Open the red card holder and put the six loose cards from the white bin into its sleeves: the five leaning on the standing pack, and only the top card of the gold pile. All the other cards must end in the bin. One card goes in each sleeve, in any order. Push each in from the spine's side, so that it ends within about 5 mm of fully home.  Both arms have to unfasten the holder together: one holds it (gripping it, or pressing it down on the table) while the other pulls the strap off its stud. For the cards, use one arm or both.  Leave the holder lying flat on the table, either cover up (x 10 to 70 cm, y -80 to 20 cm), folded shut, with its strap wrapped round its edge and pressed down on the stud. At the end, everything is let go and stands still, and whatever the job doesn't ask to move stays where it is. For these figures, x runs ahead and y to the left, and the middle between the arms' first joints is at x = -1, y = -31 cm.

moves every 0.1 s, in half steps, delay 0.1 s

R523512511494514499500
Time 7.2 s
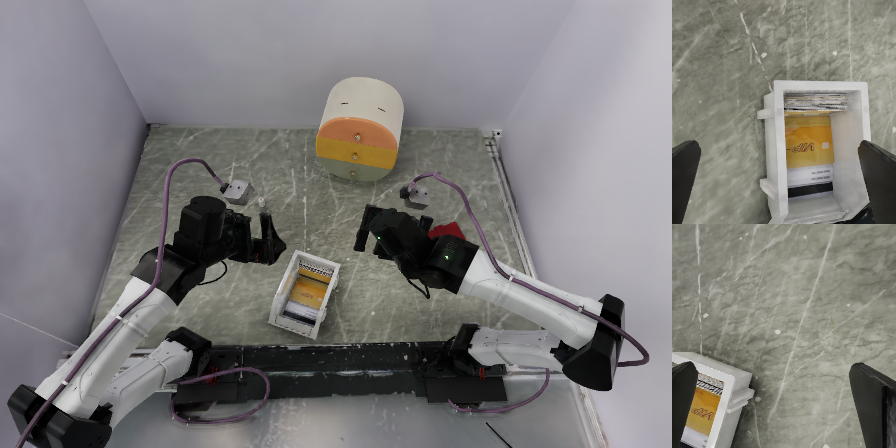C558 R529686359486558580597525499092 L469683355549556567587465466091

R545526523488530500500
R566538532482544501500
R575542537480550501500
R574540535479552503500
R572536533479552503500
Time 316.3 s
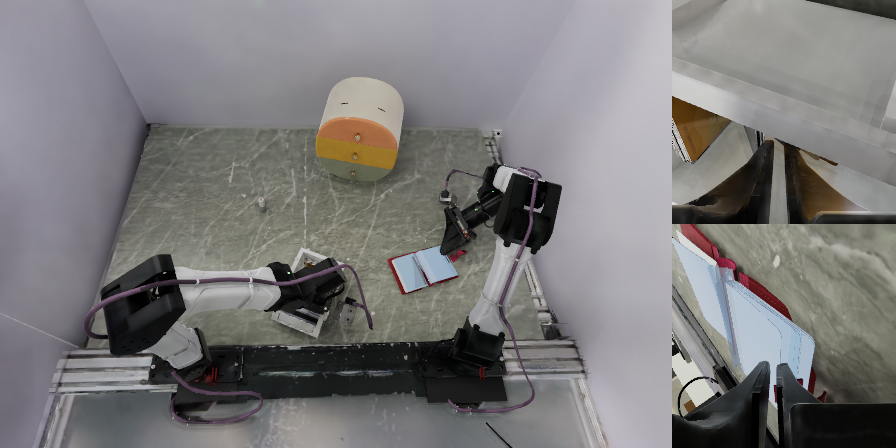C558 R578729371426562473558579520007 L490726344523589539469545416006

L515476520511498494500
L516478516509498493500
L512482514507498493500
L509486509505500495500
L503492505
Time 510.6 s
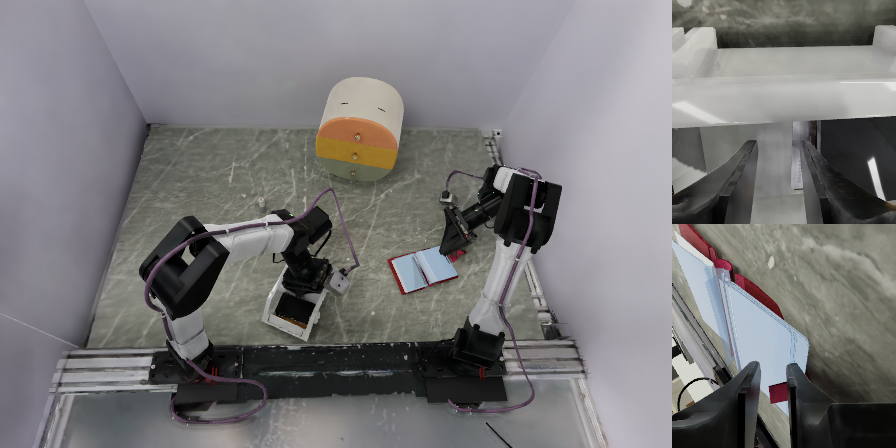C558 R578730371425561473557580520018 L489732341532591474461487409024

L506496501
L504496501
L504496499
L504496499
L504496499
L504496499
L502498498
L502498498
L502498498
L502498498
L502498498
L500498498
L500486498
L500474498
L500462498
L499454496
L495466493
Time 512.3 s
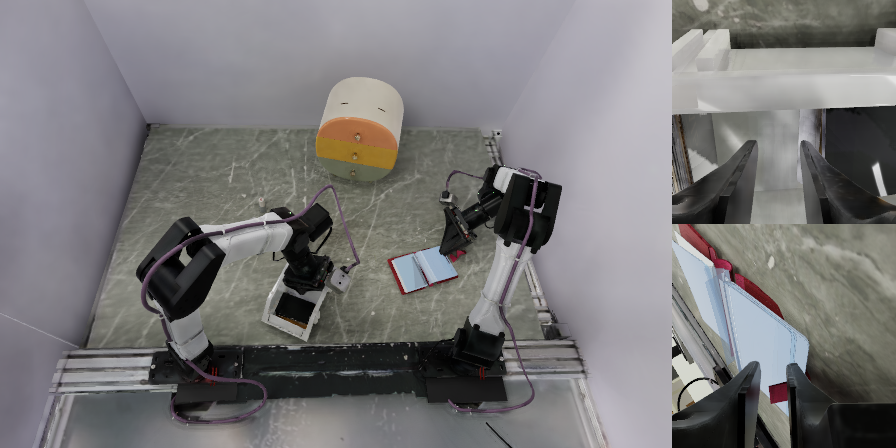C558 R578730371425561473557580520018 L491727342534591475461490408024

L492482489
L484496473493500505495
L479500461491500505495
L475500448489500506492
L469506437487498508495
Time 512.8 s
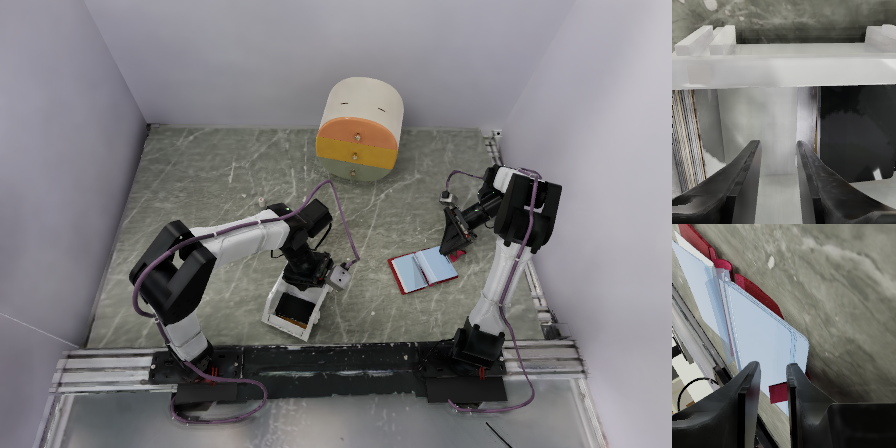C558 R578730371425561473557580520018 L490724340535591476461491408018

L468510431484498510491
L466514428484498510494
L466512430484498510493
L467512435486498510500
L473510448487498508500
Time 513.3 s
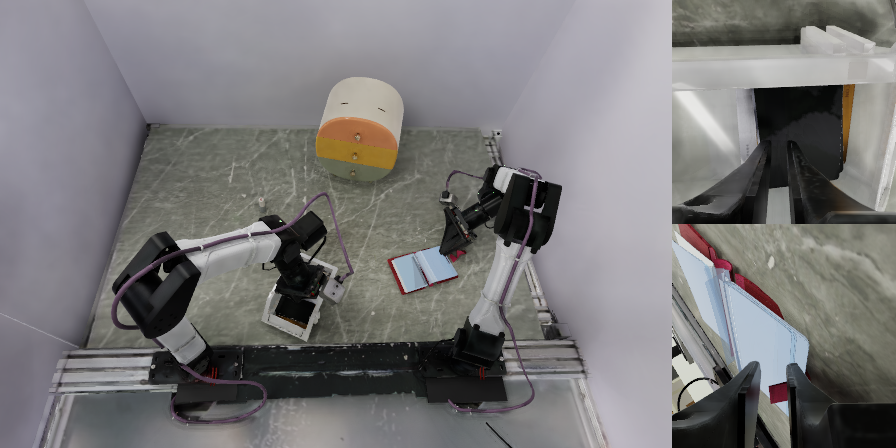C558 R578730371425561473557580520018 L486724331533590472461486409005

L475512452489498508495
L476512456489498508495
L474514454488498510500
L479512463489498508500
L479514467491498509500
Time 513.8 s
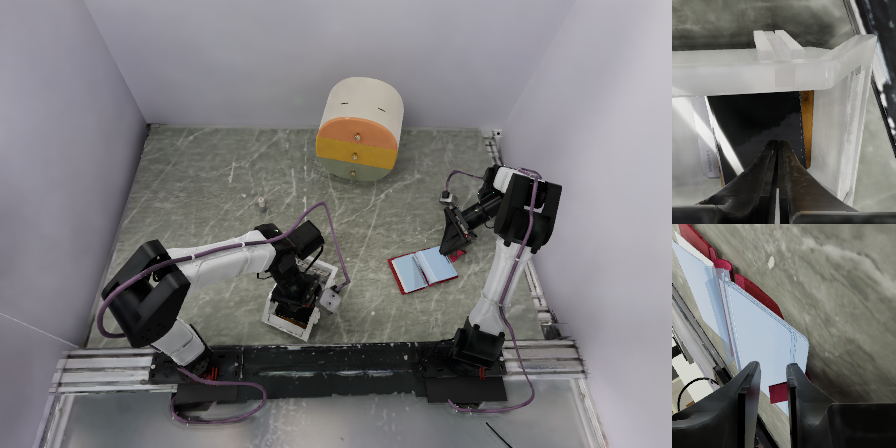C558 R578730371425561473557580520018 L484724325533590470461484410000

L478518469491498509500
L478520469493498507500
L483518475493498507500
L486518482495498505500
L492518487495498505500
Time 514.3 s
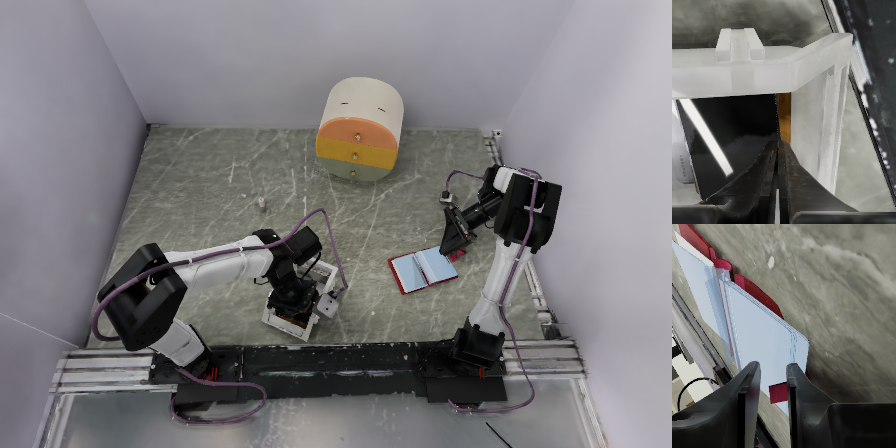C558 R578730371425561473557580520018 L483726323531590469461482410000

L492522487495498505500
L490520484495498505500
L490518484495500505500
L488516484493500505500
L490514486495500505500
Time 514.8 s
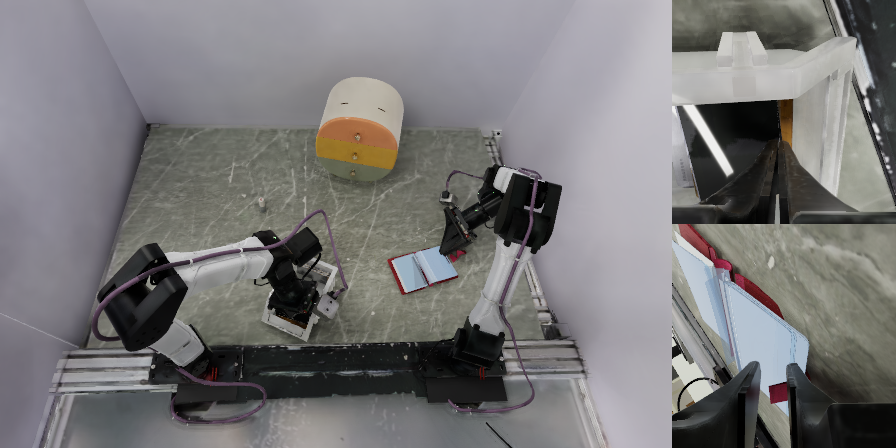C558 R578730371425561473557580520018 L483726323532590469462482409000

L488514486493500505500
L490514488495500505500
L493510491495498505500
L497506495
L498506498
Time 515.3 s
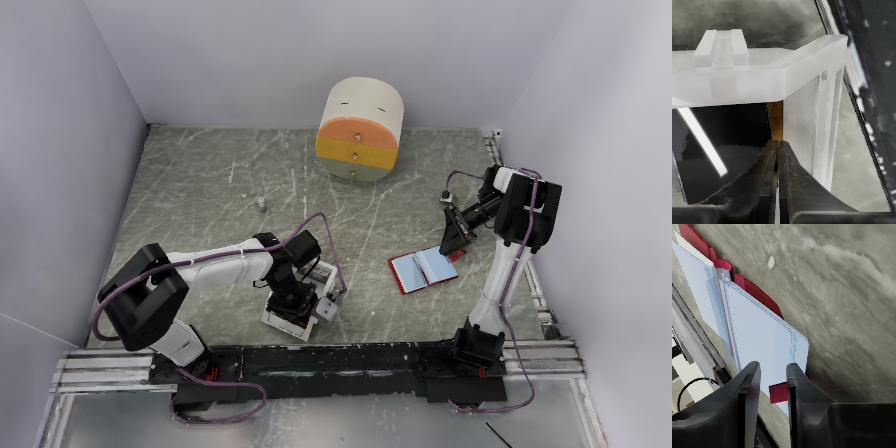C558 R578730371425561473557580520018 L482727321531589467462480410000

L498506498
L498502500
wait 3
L500500500
L500502500
hold
L500504500
L502504502
L501504506
L503502508
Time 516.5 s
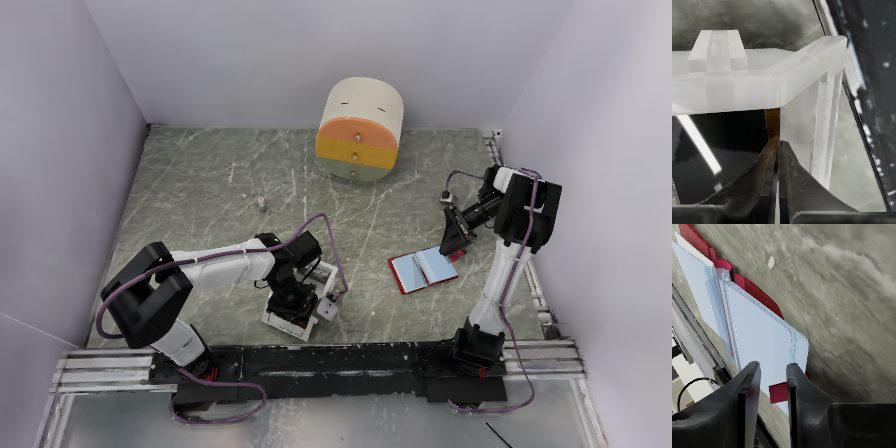C558 R578730371425561473557580520018 L481729321529589466463478410000

L505500511
L506498513
L508496515
L510494518
L513492520505502495500
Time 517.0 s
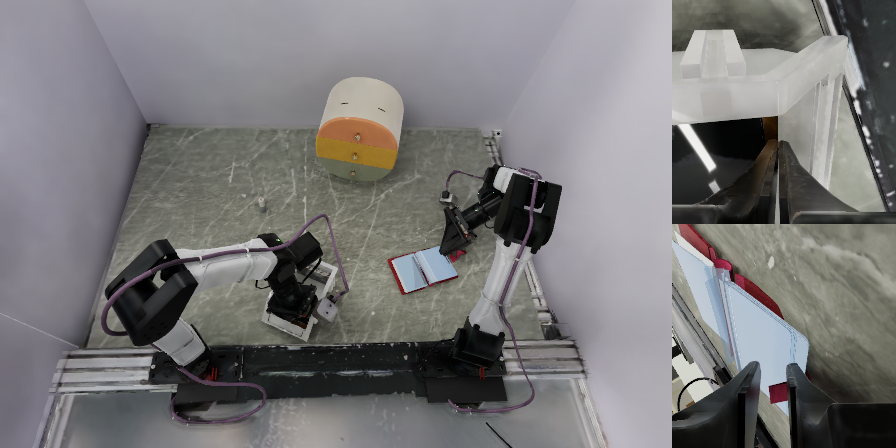C558 R578730371425561473557580520018 L481730320528589465463476410000

L513490520505502495500
L511490520505502495500
L511490520505502495500
L510490518505502495500
L510490518505502495500
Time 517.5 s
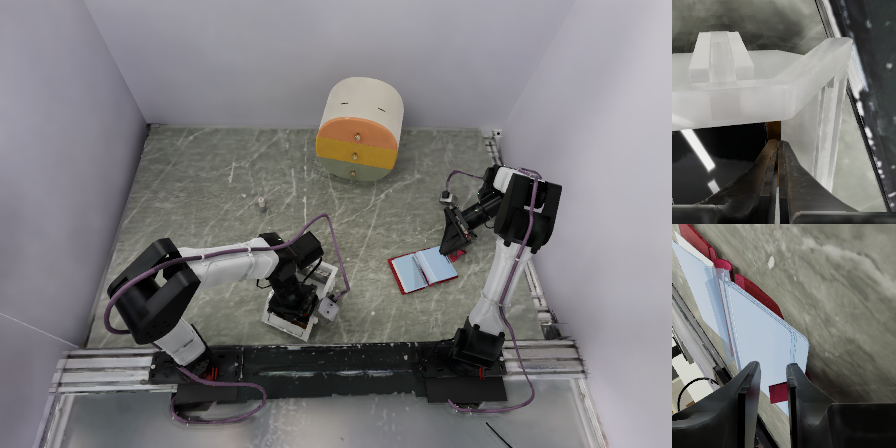C558 R578730371425561473557580520018 L482730321528589465463476410000

L508492515505502495500
L505494509
hold
hold
hold
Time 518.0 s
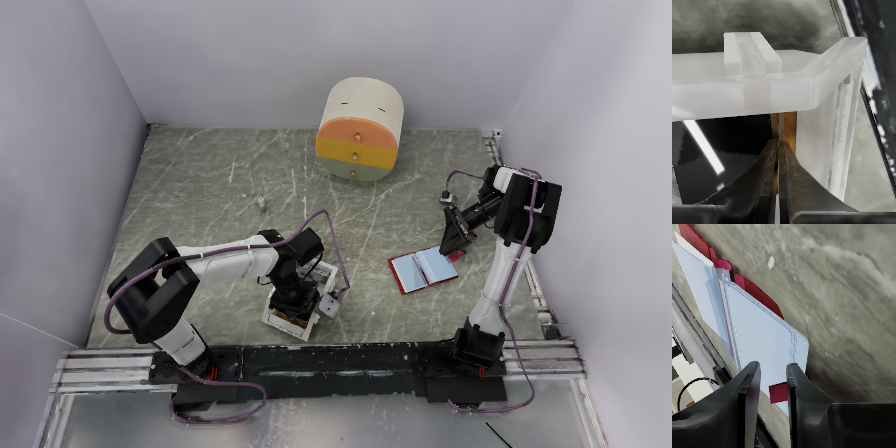C558 R578730371425561473557580520018 L483729323530589467462479410000

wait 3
L498498498
hold
L498496498
L500496500
L500496502
L501496504
L501498506
L501498506
L501502504
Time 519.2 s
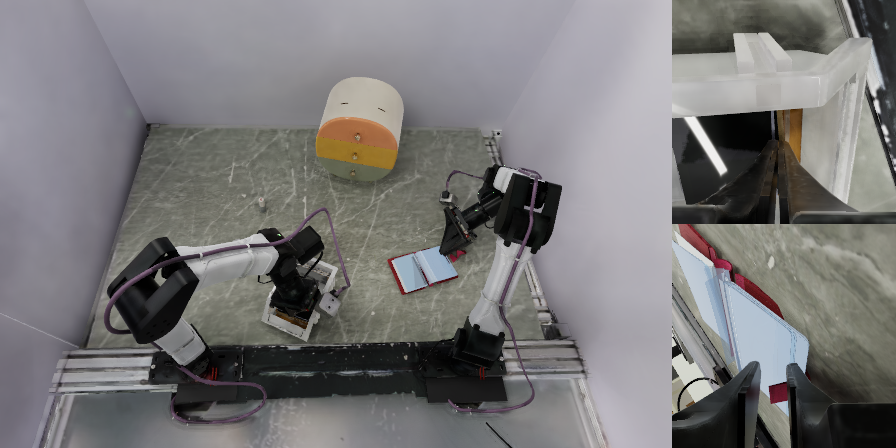C558 R578730371425561473557580520018 L483728324531589467462480410000

hold
L498504500
L496506497
L496506497
L496506497
L498504498
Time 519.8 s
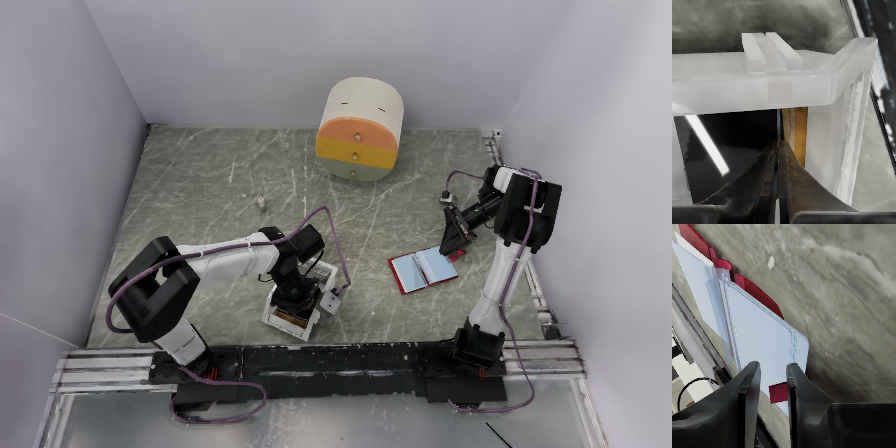C558 R578730371425561473557580520018 L484728325530589467462480410000

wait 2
L498498498
L498496498
L497496493
L497496492
L495496489
L494496485
L494498485
L494500487
L494500487
L492502487
L492502489
L493502491
L495502493
L495502493
L497502495
L498502500
L500500502
L499502504
L501500504
L499500504
hold
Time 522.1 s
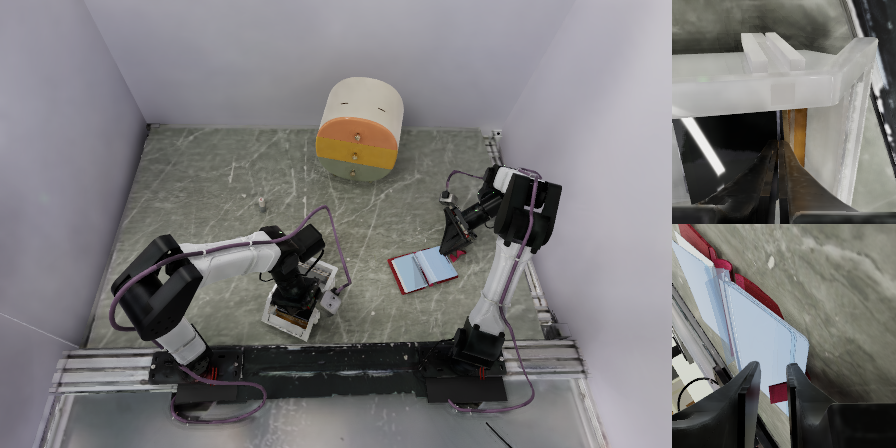C558 R578730371425561473557580520018 L484728325530589466462478410000

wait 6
L498498500506500499500
L497496495513500496500
L497496492517500494500
L495496489521498493500
L495498489521498493500
L495502489519496493500
L497504493515496496500
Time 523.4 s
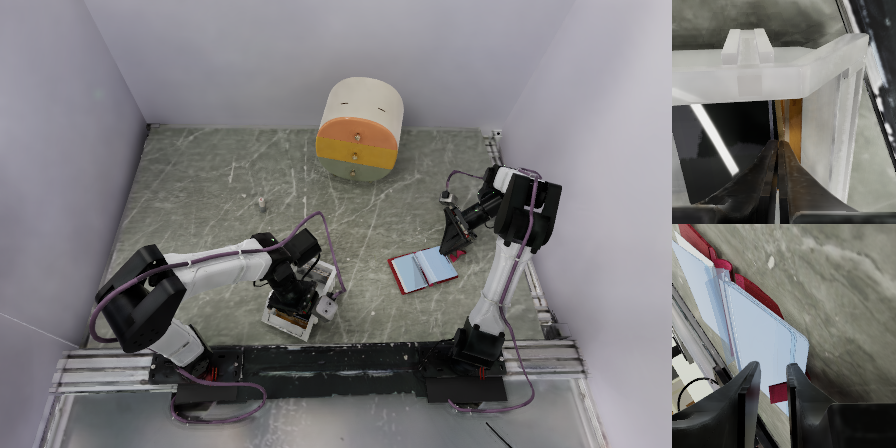C558 R578730371425561473557580520018 L483727324533591474460488409000

L498504498510496497500
L502502500508496499500
L500504498506496499500
L499502496
L499502496
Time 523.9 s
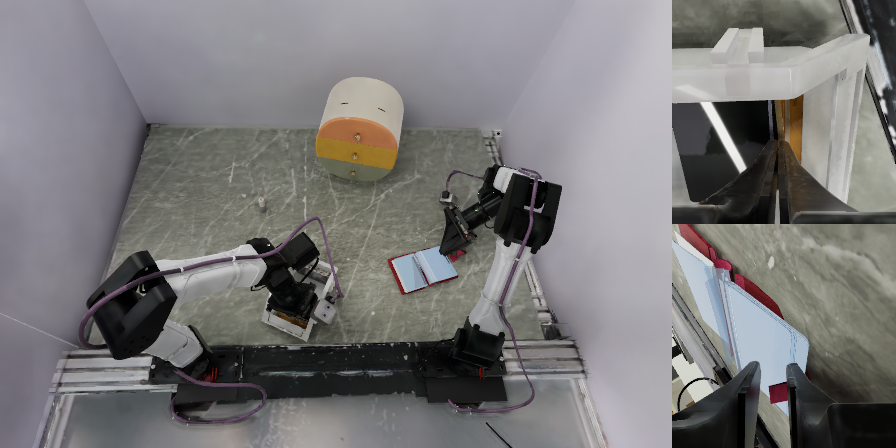C558 R578730371425561473557580520018 L483728324534591477460492409000

L499502496
hold
hold
hold
hold
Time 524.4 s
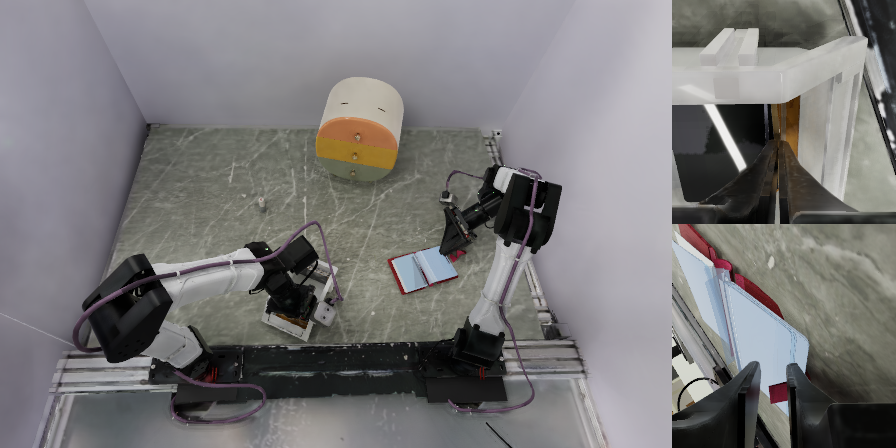C558 R578730371425561473557580520018 L483728323535591479462493408000

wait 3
L498502500
L498504500
L500504500
hold
hold
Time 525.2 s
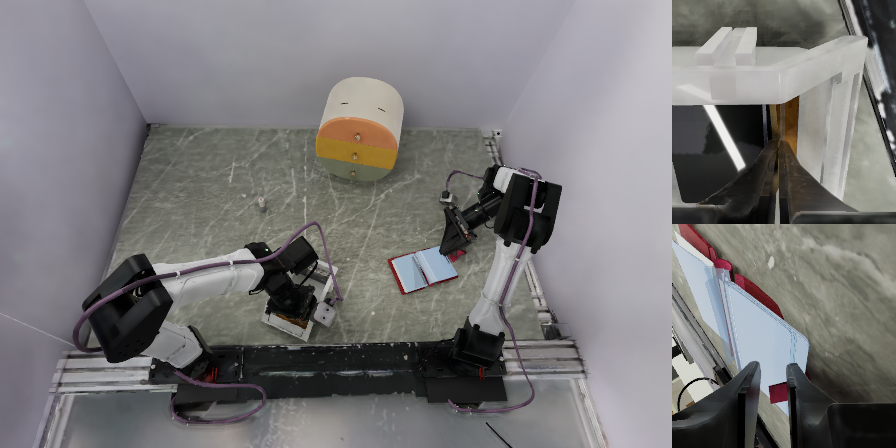C558 R578730371425561473557580520018 L482728323535591479462493408000

hold
hold
hold
L500502500
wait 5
L500504500
L500504500
L500504498
L498504498
hold
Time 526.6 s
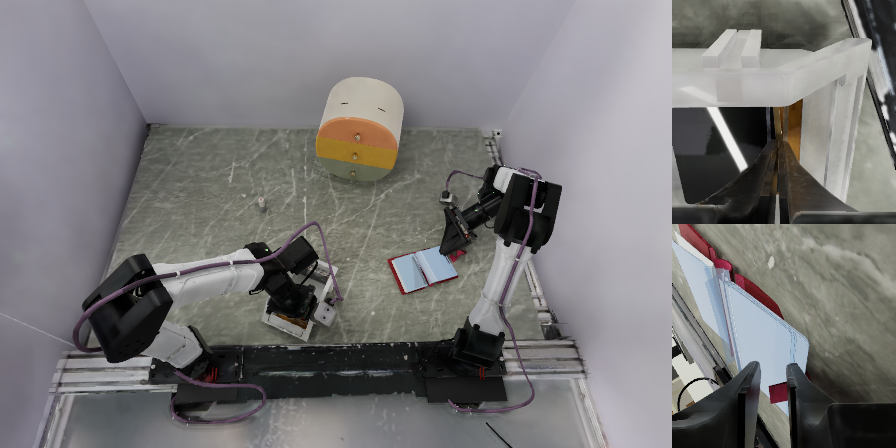C558 R578730371425561473557580520018 L483728323535591479462494408000

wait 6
L500498500
hold
hold
hold
hold
L500494500492500503500
L500490500485500506500
L502490500481500507500
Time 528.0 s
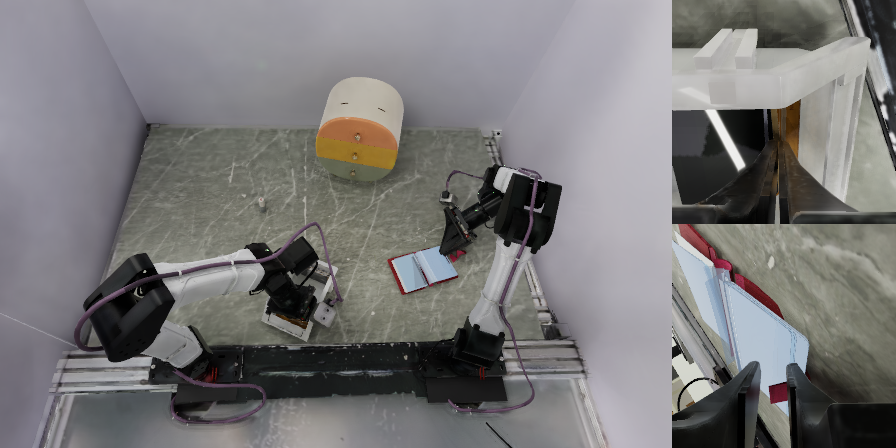C558 R578730371425561473557580520018 L482729323534591477461491408000

L502492500481500507500
L502492500483500506500
L502492500483500504500
L502492500488500502500
L500492498492500501500
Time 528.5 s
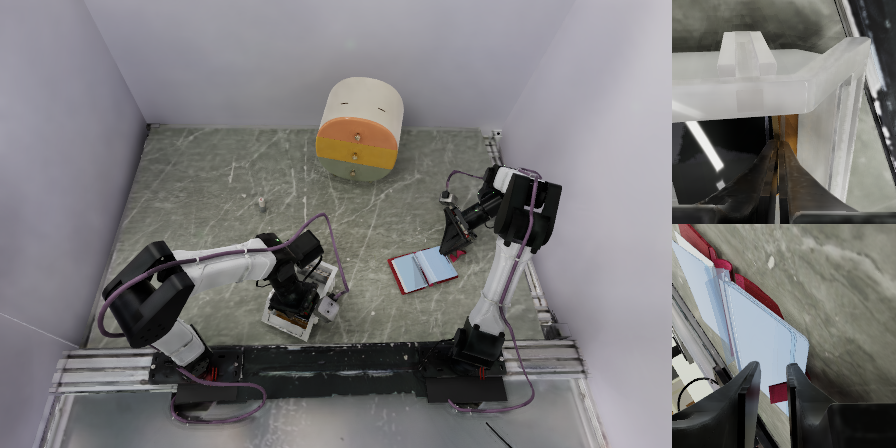C558 R578730371425561473557580520018 L483729323530590469462482409000

L500492498
L500492500
L500492500
L502492500
L504494501
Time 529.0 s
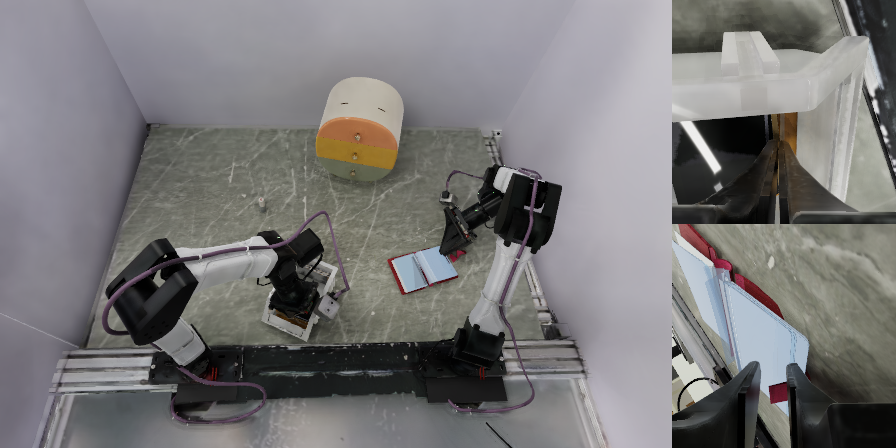C558 R578730371425561473557580520018 L483729323529590468461480410000

L504494503
L502498502
hold
hold
hold
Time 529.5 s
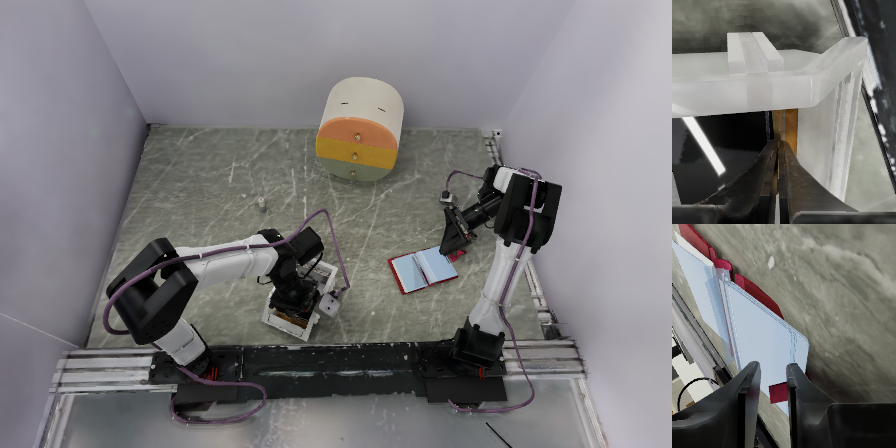C558 R578730371425561473557580520018 L483728323530590467462480410000

hold
L500500500500500500514
L500500500500500500508
L500500500500500500507
hold
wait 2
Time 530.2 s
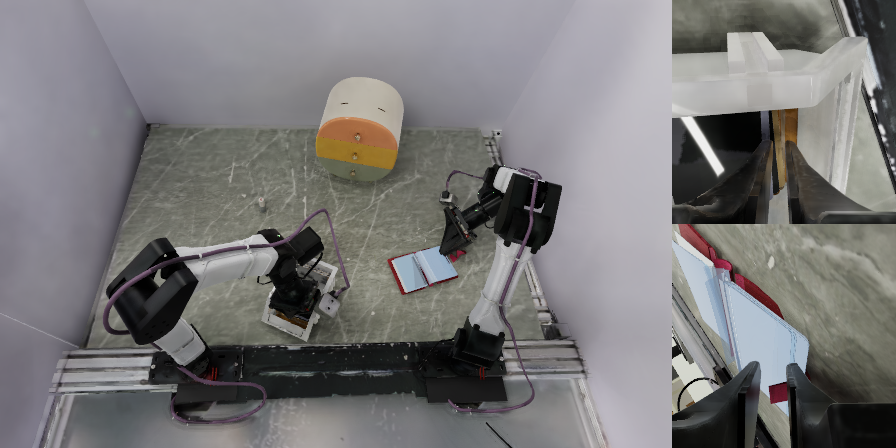C558 R578730371425561473557580520018 L483728323530589467462480410007

hold
L500500498500500500506
L500500500500500500506
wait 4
L500500500500500500507
L500500500500500500507
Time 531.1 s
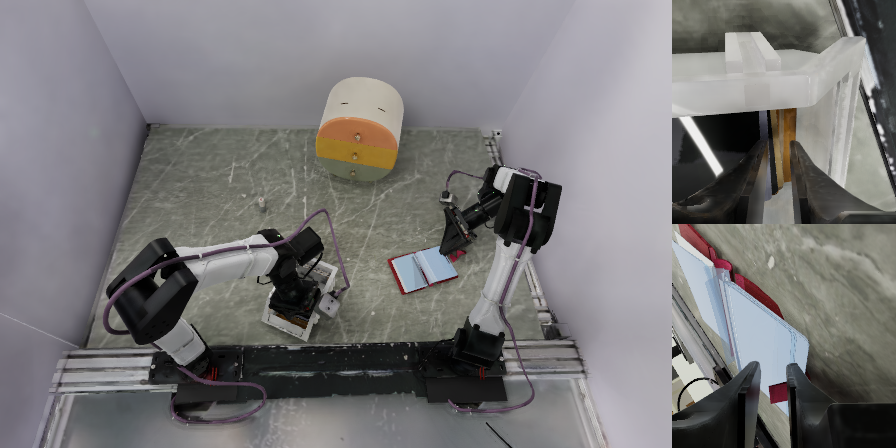C558 R578730371425561473557580520018 L483728323530589466462479410014

L500500500500500500505
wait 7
L502498502
L502496502
L502494502
L500492502
L499482504
L499476504
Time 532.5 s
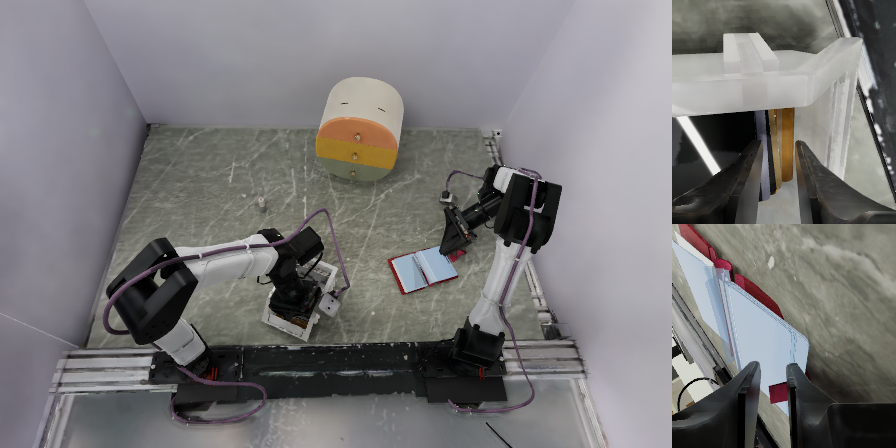C558 R578730371425561473557580520018 L483728323530589466462479410018

L504476517500500502511
L506484527500500502511
L507492535497500504518
L505500535497500506511
L499502520495502505507
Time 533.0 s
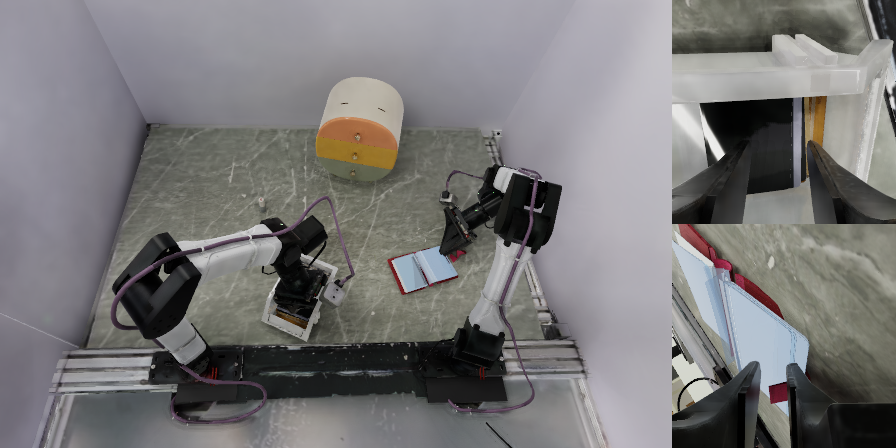C558 R578730371425561473557580520018 L486725329532589468462481409035

L500500516497502504510
L500498516497502504510
L500500516497502504507
L498506512
L494512501497502504500
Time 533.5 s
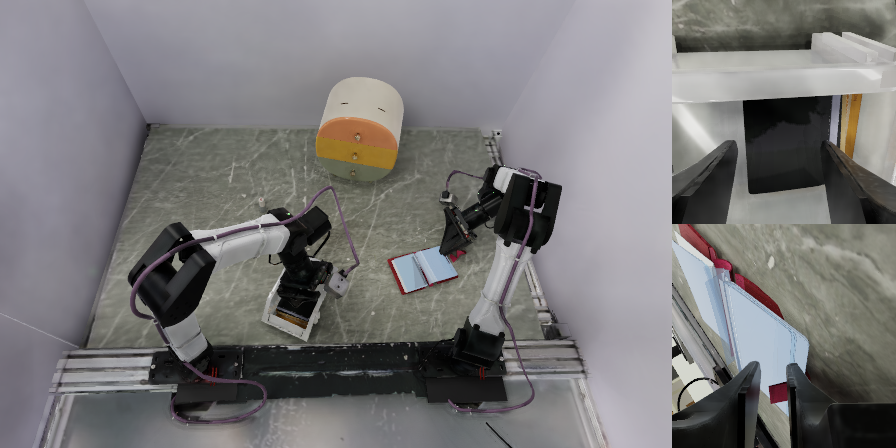C558 R578730371425561473557580520018 L488725334532589468462480409048

L492512497
L493514495
L493520495
L493522495
L491520493
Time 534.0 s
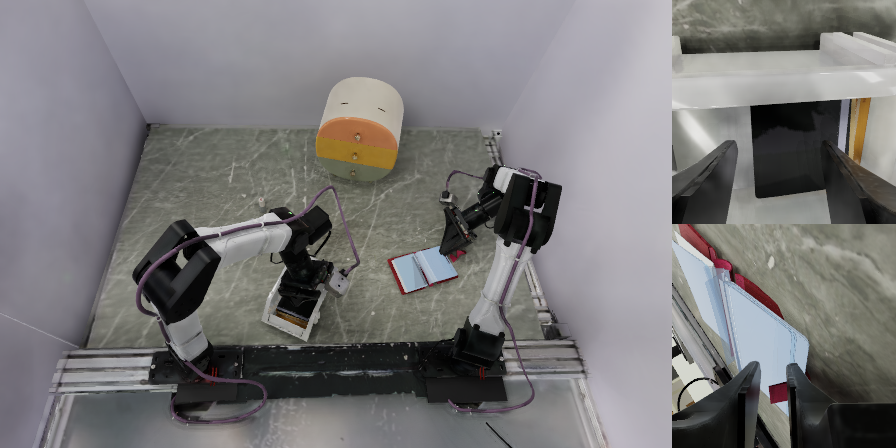C558 R578730371425561473557580520018 L489727335531589467462480410048

L489516490
L487514490495500505500
L488512488495500505500
L487512490495500505500
L489506492
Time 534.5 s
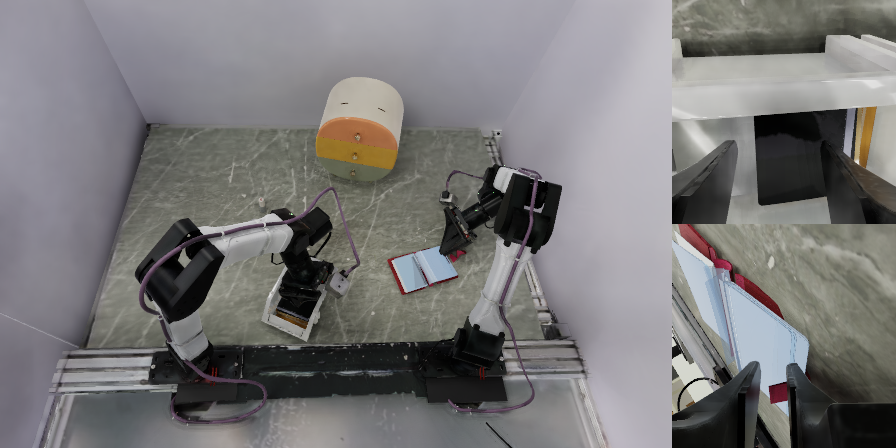C558 R578730371425561473557580520018 L488729335530589466462479410048

L494502497
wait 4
L496502497
L496506497
L497508495
L497510495
L498506498
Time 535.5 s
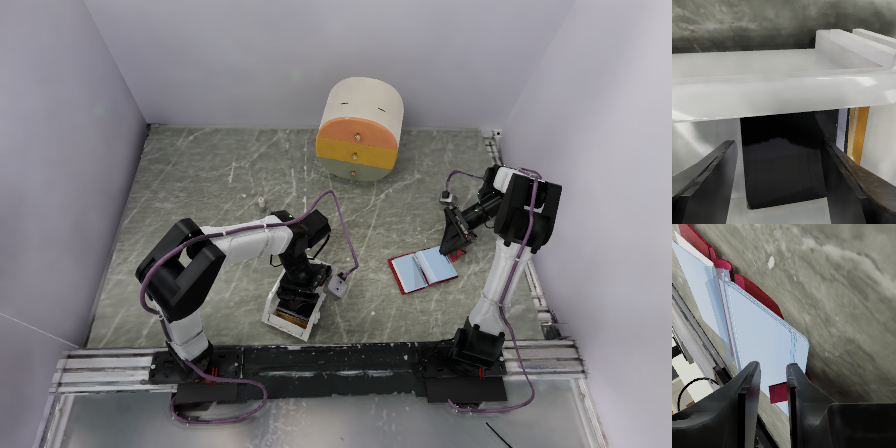C558 R578730371425561473557580520018 L487730333529589465462477410048

L500504500
L500504502
L502504502
L502504502500500500495
L501504504498500500495
L503504505498500500493
L505504509
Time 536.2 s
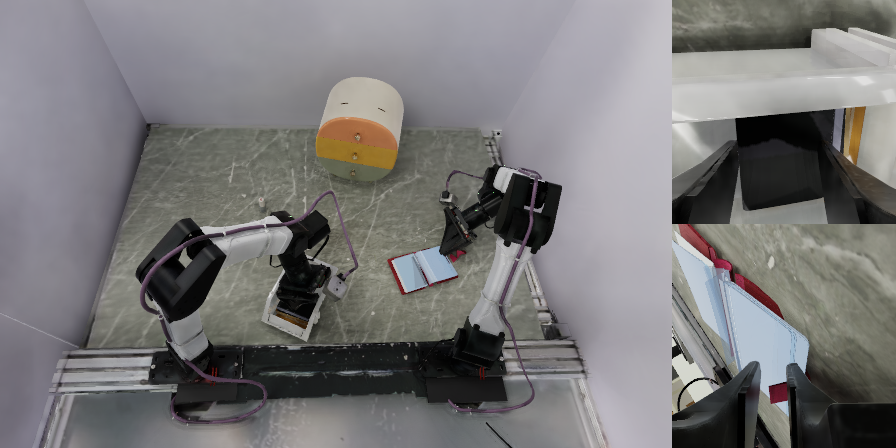C558 R578730371425561473557580520018 L487730333529589464463476410044

L505504509
L503504507
L503504507
L503504507
L503504507
L503504507
L503504507
L503504507
L503504507
L503504507
L503504507
L503504507
L503504507
L503504507500502502460
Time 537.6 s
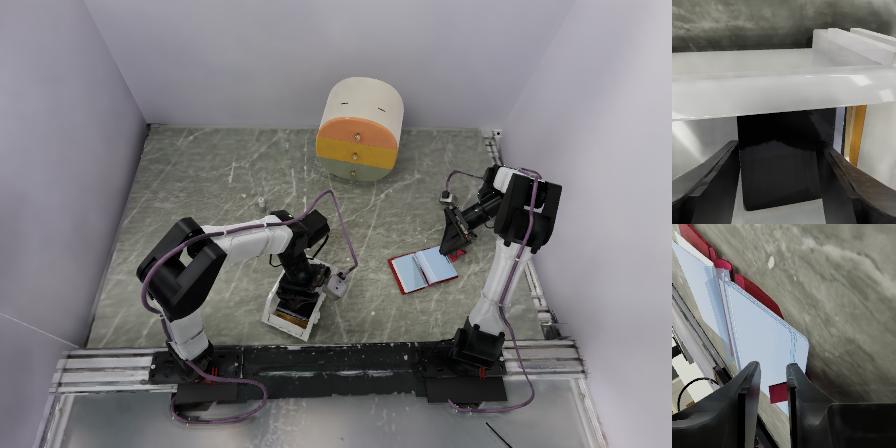C558 R578730371425561473557580520018 L487730333530588464463476410043

L503502507500502502460
L501504504500502502465
L498510500499504504477
L498506500499504506478
L500500500499506506478
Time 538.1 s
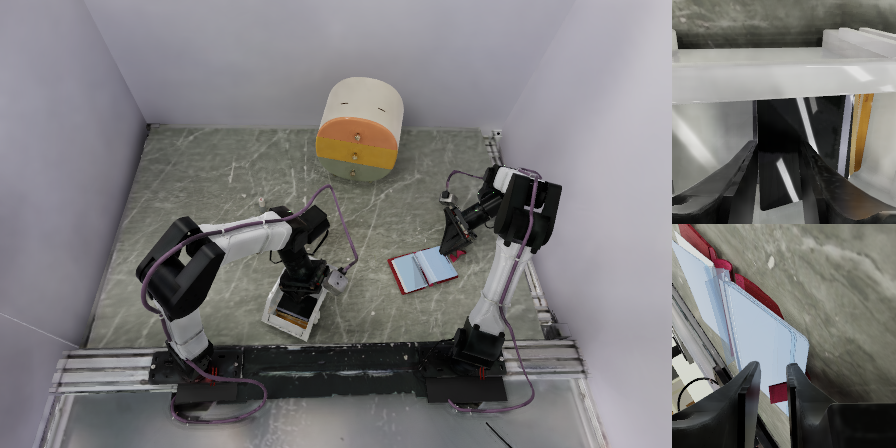C558 R578730371425561473557580520018 L488728335531588465464477410021

L500494500499506504490
L498488500501504504481
L496482497501504504483
L497476493501504504484
L494468489501504504484
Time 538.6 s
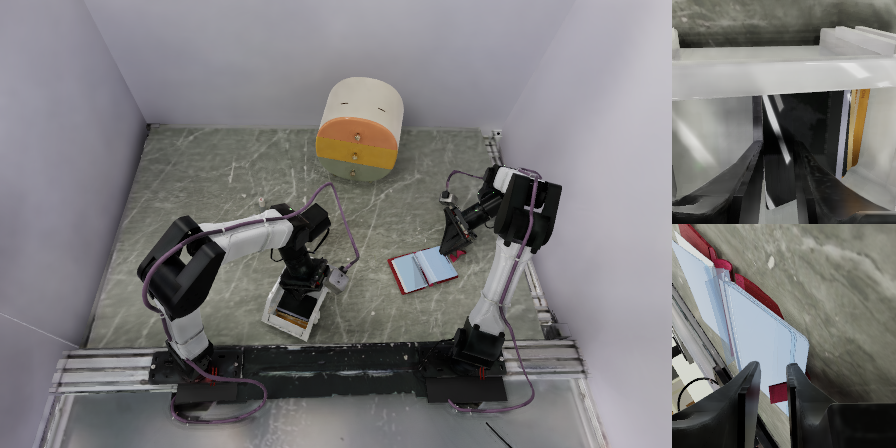C558 R578730371425561473557580520018 L488726335530588464464475410014

L492464485502504502486
L491458480504504503487
L489456476504504501488
L490462474504502503490
L490468474502502502492
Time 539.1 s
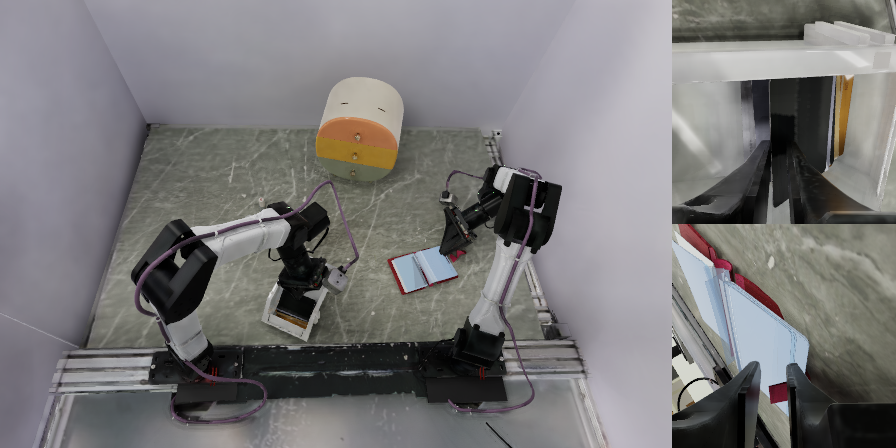C558 R578730371425561473557580520018 L487723334530588464463476410007

L488474472502500502494
L489478476500500502495
L491480478500500502495
L494482485
L494484485
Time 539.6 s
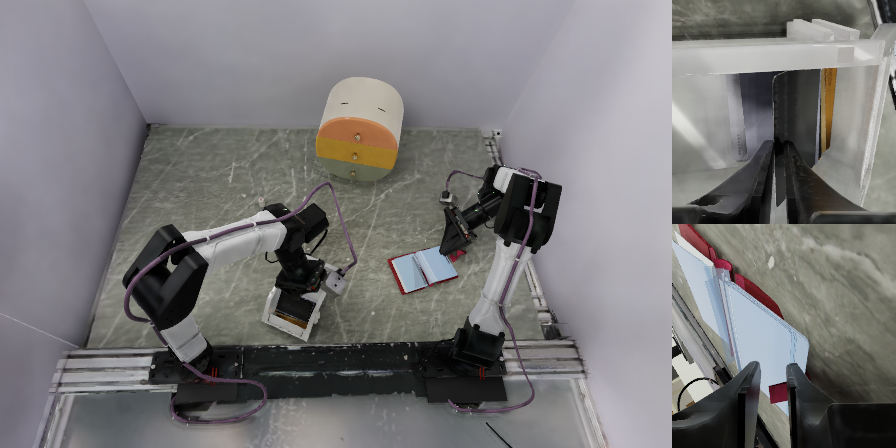C558 R578730371425561473557580520018 L486721332530589465462477410005

L494484485
L494484485
L494486487
L497490492
L499494496
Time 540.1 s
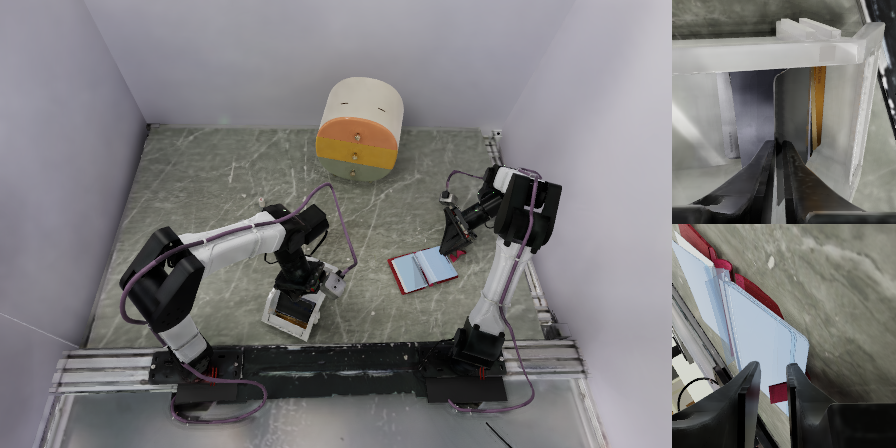C558 R578730371425561473557580520018 L485720330529589464462477411003

hold
hold
hold
L500498498
L499496496
L497496492
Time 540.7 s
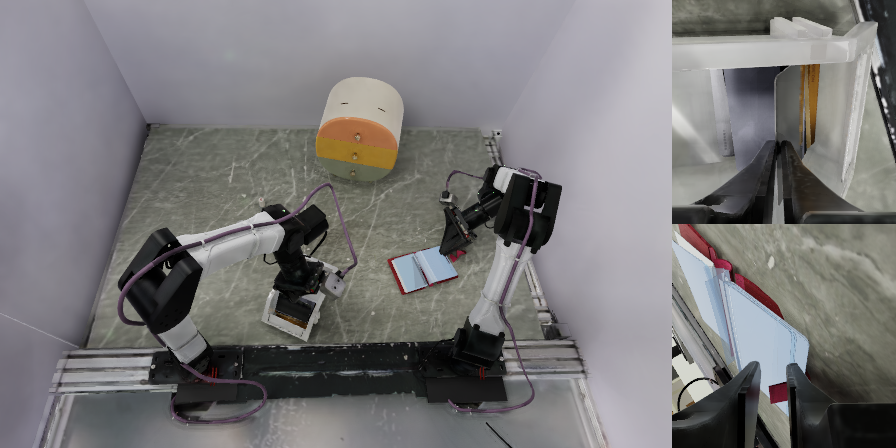C558 R578730371425561473557580520018 L485719330529589464462476410002

L497496492
L497496490
L497496490
L498496488
L496496487
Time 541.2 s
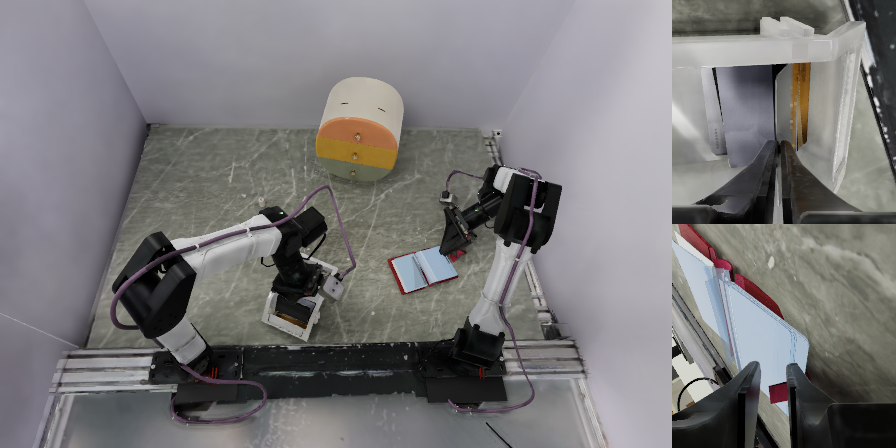C558 R578730371425561473557580520018 L484718328529589465462477410002

L497492492
L499490496
L500488498
L502486498
L504480503
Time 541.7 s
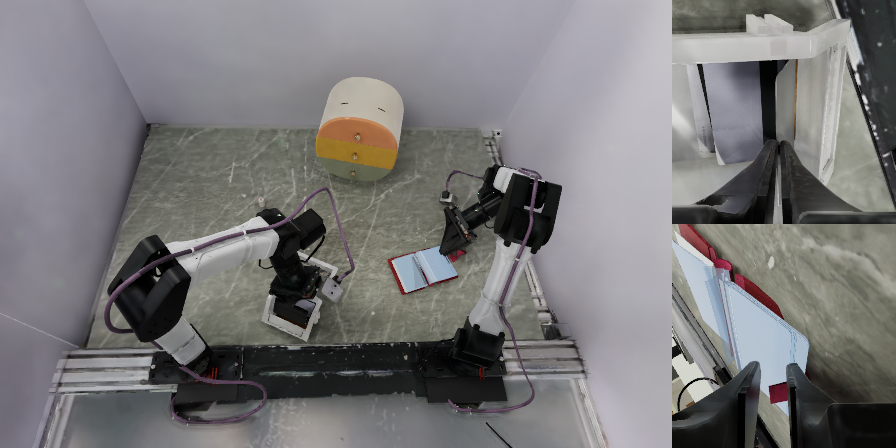C558 R578730371425561473557580520018 L483717326528589464462476411002

L507472505
L509466509
L512462512
L512468512
L511476510
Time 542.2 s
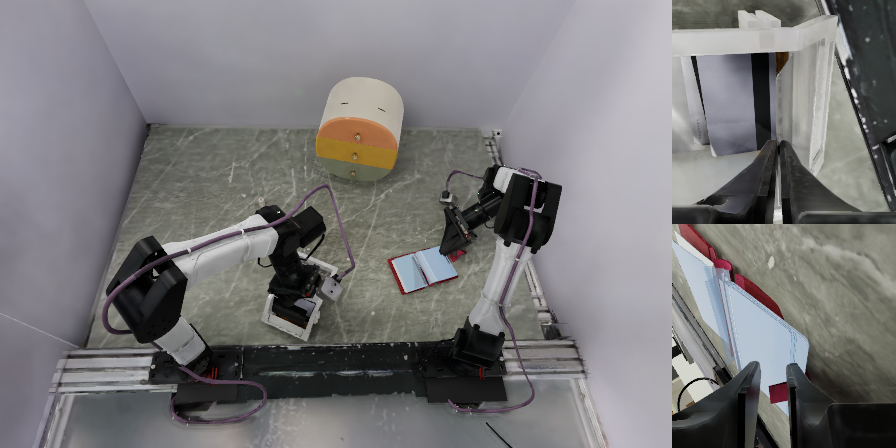C558 R578730371425561473557580520018 L483714326528589463463475411001

L509484509
L511486510
L512486512503500494499
L510488512
L509492507
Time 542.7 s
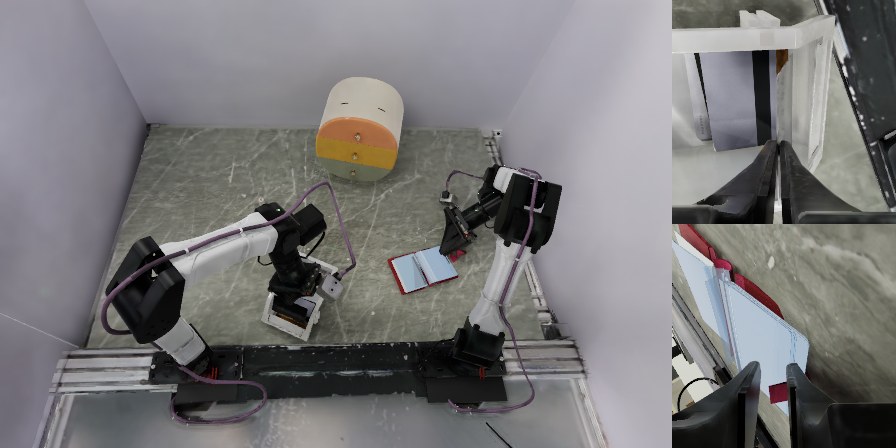C558 R578730371425561473557580520018 L483713326528589464462476411001

L504498501
hold
hold
L499464504513500494499
L499430506528500488499
L508406513541502482499
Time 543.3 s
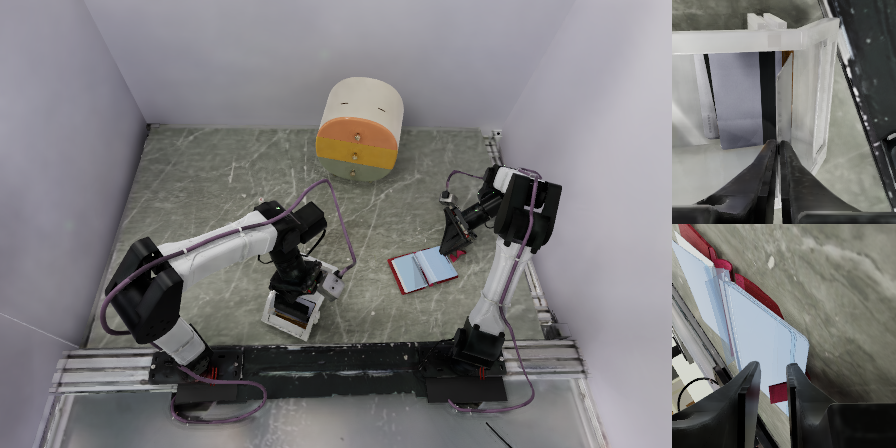C558 R578730371425561473557580520018 L484710327530589466462479410001

L516402518546504478499
L541438526539510481499
L562476535531516484499
L564502535522516489499
L579508544522520485499
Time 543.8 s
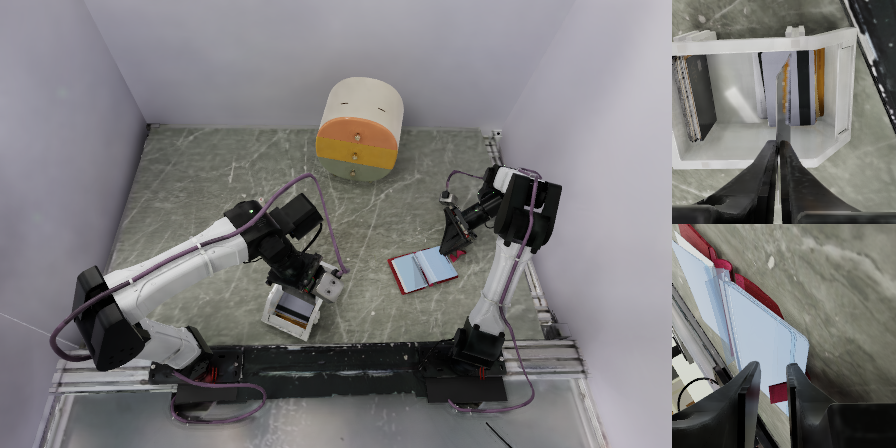C558 R578730371425561473557580520018 L489695329541590484455505411001

L590506549527524480499
L588502549525522479499
L598500550528526476499
L604500551530526474499
L596500546528526476499
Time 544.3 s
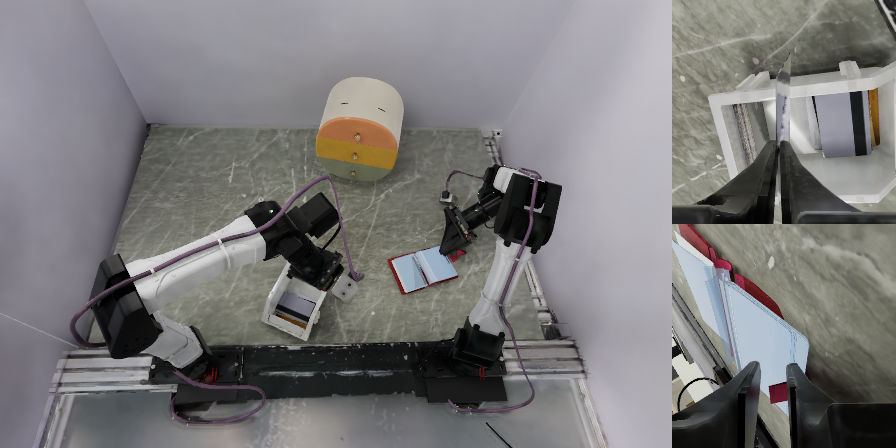C558 R578730371425561473557580520018 L503695334548587487444519419001

L601498545528528474499
L606494548528528472499
L599494544526526473499
L605494541526528471499
L609494540527530469499
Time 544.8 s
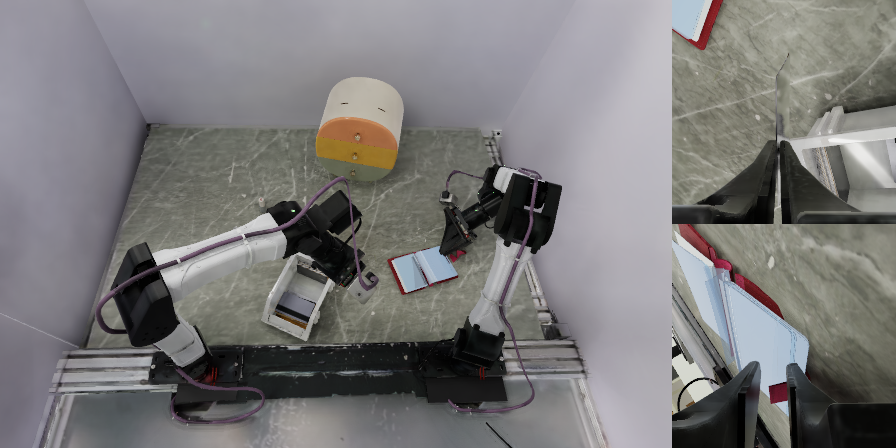C558 R578730371425561473557580520018 L516696340556583491437535431001

L602492537524528471499
L608492538525530469499
L610490538527532469499
L602490533524530471499
L606490533527532469499
